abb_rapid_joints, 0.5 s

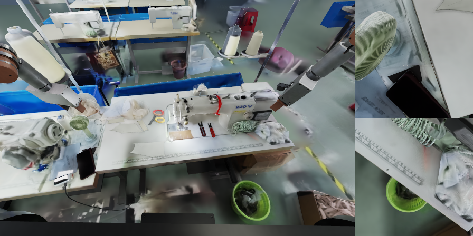R joints -36 33 68 -106 80 116 1, 583 -412 298, 15 15 -98, 71 -71 0, 72. L joints 14 28 -24 -112 -80 93 -49, 585 466 251, 21 -4 -98, -19 -98 0, 69. Torso joints 547. Base. Head 0 50. Camera 156 4 716, 63 1 -78, 1 -100 0
T_ROB_R: MoveAbsJ [-36.1,32.8,68.1,-105.9,80.1,115.7,1.2], vmax, fine, tool0;
T_ROB_R: g_MoveTo 71.7;
T_ROB_L: MoveAbsJ [13.8,28.4,-23.7,-112.3,-79.5,93.4,-49.4], vmax, fine, tool0;
T_ROB_L: g_MoveTo 68.5;
Set_torso [547.3];
Set_base [0.0,0.0,0.0];
Set_head [0.0,50.0];

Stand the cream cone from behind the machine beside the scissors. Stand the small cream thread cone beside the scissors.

T_ROB_R: MoveAbsJ [-36.0,32.7,67.9,-105.9,80.2,115.6,1.2], vmax, fine, tool0;
T_ROB_R: g_MoveTo 71.5;
T_ROB_L: MoveAbsJ [13.6,24.4,-25.5,-113.5,-81.3,94.0,-47.6], vmax, fine, tool0;
T_ROB_L: g_MoveTo 68.7;
Set_head [0.0,49.9];
